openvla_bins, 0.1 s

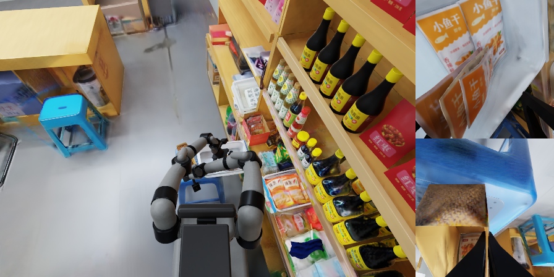R -119 212 1354, -20 13 97, -89 39 -24, 2. L 123 140 1373, 56 56 61, 77 -10 -63, 81. Camera 1306, -2 -56 -83

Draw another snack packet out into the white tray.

128 128 128 128 128 128 0 122 128 130 128 128 127 250
